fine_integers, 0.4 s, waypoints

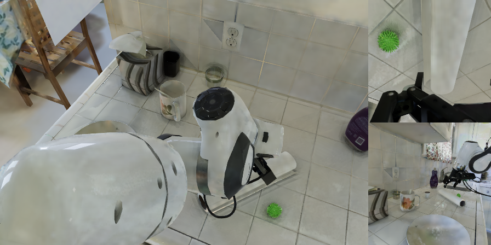R 612 -205 96, 35 -29 -89, 65 76 1, 87. Camera 160 -187 760, 59 23 -77, 36 -93 0
61200,-20521,9604,9338,25255,-2149,8703

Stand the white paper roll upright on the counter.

62858,-22447,2676,9603,25021,-2384,8740
